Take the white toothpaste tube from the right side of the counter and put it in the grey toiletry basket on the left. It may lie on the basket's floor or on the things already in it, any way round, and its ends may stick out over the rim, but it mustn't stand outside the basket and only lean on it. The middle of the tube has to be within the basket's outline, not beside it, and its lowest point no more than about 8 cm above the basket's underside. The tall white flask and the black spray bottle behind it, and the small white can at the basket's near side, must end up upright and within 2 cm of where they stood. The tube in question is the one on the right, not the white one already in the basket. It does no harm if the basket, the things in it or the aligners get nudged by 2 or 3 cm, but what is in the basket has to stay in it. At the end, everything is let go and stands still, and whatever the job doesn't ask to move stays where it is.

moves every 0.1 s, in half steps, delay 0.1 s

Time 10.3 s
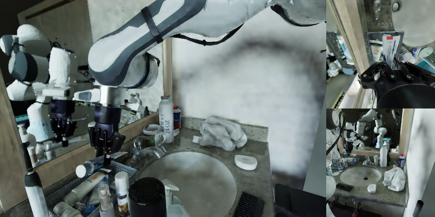C514 R450571353485597483585504448031e568469326

R492512484
R500496487
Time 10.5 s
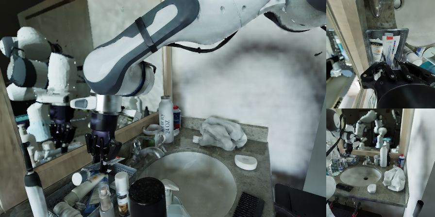C514 R449574353485597482585504448031e566471327

R504488488
R508486487
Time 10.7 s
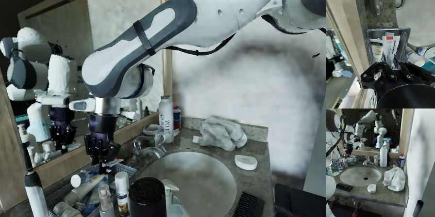C514 R448575353485597482585504448031e566472327

R510488486
R512488485
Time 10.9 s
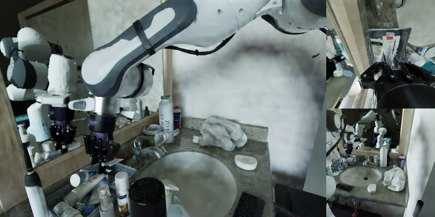C514 R448574353484597483585504447031e566472327

R512490487
R514490491
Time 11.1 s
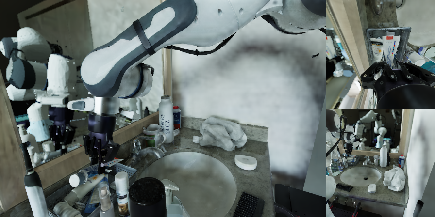C514 R448574352484597483585504447031e566472326

R513490495
R514490497
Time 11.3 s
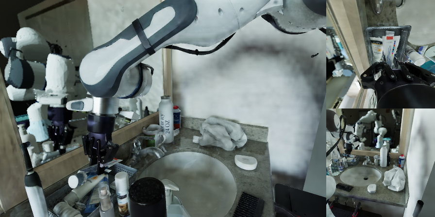C514 R448574351485597483585504448031e566471326

R515492499
R511496500
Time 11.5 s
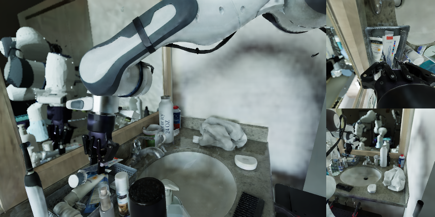C514 R448573351485597483585504448031e566471326

R508500499
R506504500
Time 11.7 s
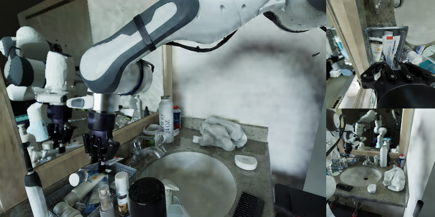C514 R449572352486597482585503448031e566471326

R504506499
R504504499
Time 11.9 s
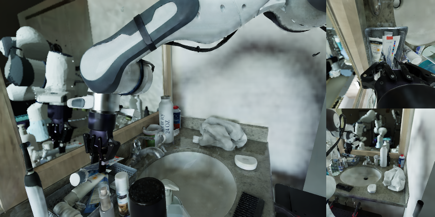C514 R449573352486597482585503448031e566471326

hold
hold
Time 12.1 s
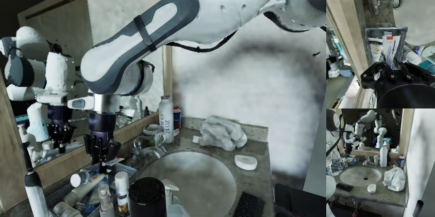C514 R450573351486597482585502448031e566471326

hold
hold
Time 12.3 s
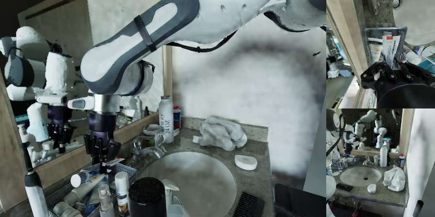C514 R450573351487597482585502448031e567471326

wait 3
R496514501
R496526499
R494544500
R492560501
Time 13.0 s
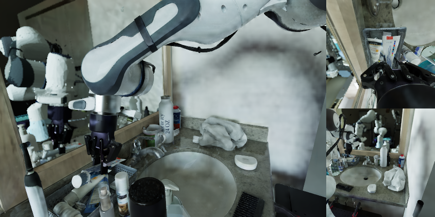C514 R451574351487598482585502447031e566471326

R487572500
R484580502
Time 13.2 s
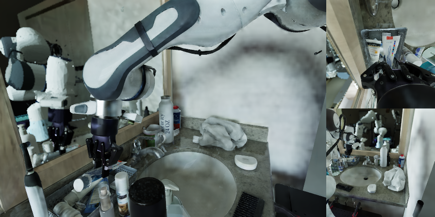C514 R451578351487598483585502447031e566471326

R481566500
R480552498499496504490
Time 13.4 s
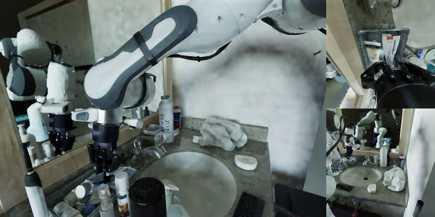C514 R452584351488598483585502447031e564473326

R478534499499496504490
R480524498498496505490
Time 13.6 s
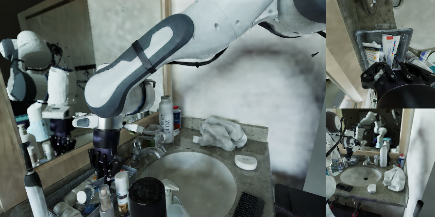C514 R451586351488598483585502447031e563474327

R480516498498496505514
R481514500498496505513
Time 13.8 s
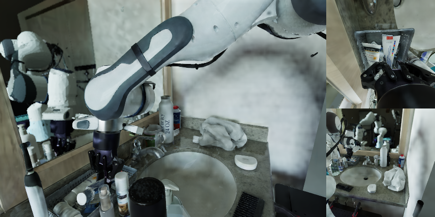C514 R451587351488598484585502447031e563474327

R480514498498496505513
R480512498498496505507
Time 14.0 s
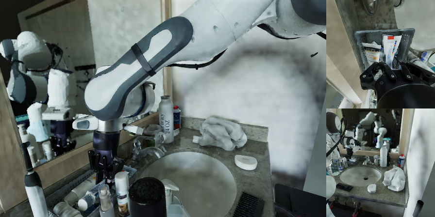C514 R451587351488598484585502447041e563474327

R480510498498498505500
R483508500
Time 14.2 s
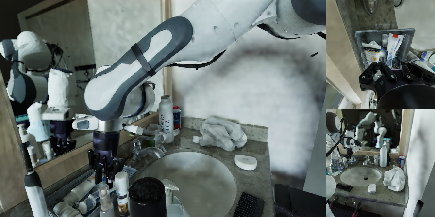C514 R451587351487598484585502447045e563474327

R485492499
R485478501
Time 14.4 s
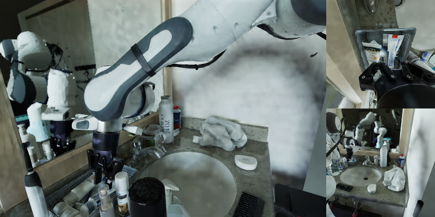C514 R451587351487598484585503448045e563474327

R490442501
R497406503
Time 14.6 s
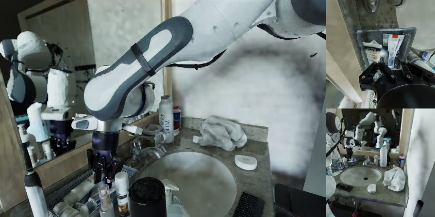C514 R450586351486598484585503448045e563474326

R514382504
R532370506
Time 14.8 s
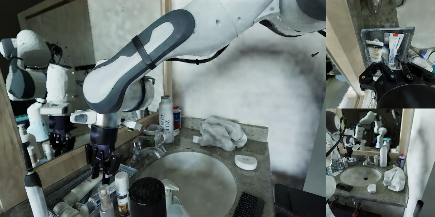C514 R449578352484597484585505448045e566471326

R539390508
R542412506
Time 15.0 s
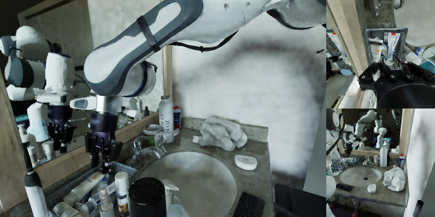C514 R451568352484597483585505448045e570468325

R535452503
R527482499
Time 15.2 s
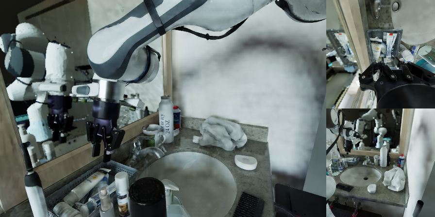C514 R453562353483597483585506448045e572466325

R520500497498498494500
R516506497498498494500
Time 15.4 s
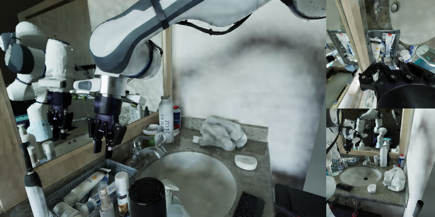C514 R453562353484597483585505448045e573465325

R510502499
R504496501
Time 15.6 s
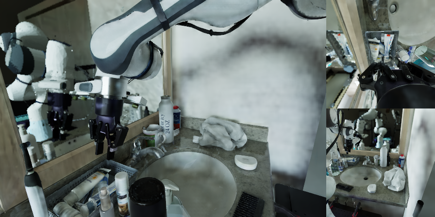C514 R455563353485597483586504448045e573465325

R500494500
R498494501
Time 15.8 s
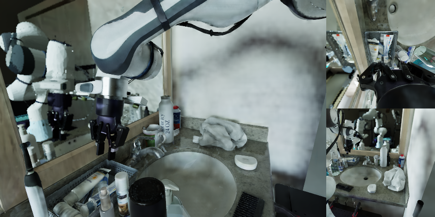C514 R455563353486597482586503448045e573465325

R497494499
R497496499
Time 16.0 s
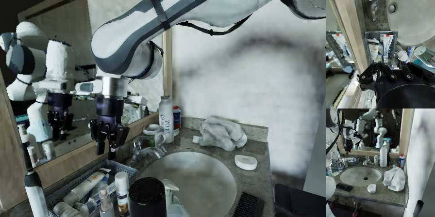C514 R455562353486597482586503449045e574465325

R496498501
hold
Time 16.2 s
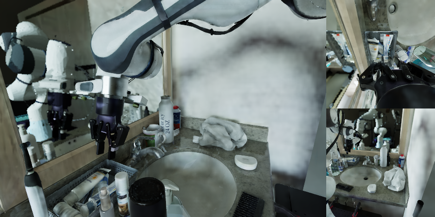C514 R455562352486597482586503449045e574465325

hold
hold
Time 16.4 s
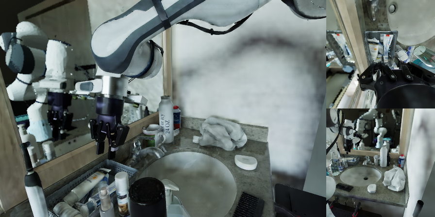C514 R455562353486597482586503449045e574465325

hold
hold
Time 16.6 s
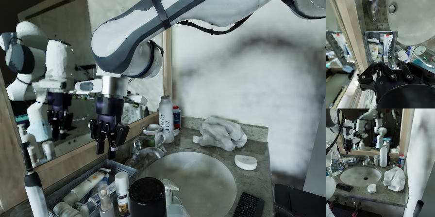C514 R455562353486597482586503449045e574465325

hold
hold
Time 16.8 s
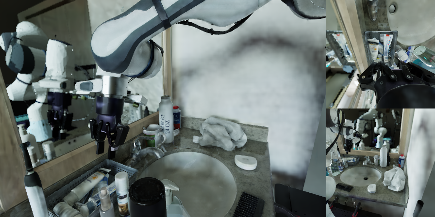C514 R455562353486597482586503449045e574465325

hold
hold
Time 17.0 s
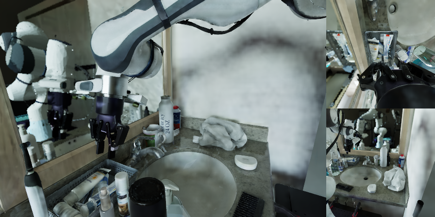C514 R455562353486597482586503449045e574465325

hold
hold
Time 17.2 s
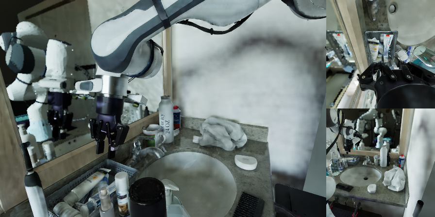C514 R455562353486597482586503449045e574465325

hold
hold
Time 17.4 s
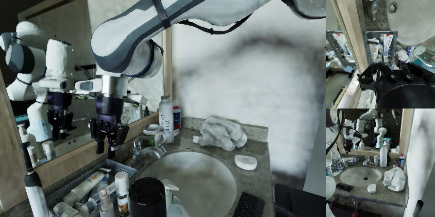C514 R455562353486597482586503449045e574465325

done
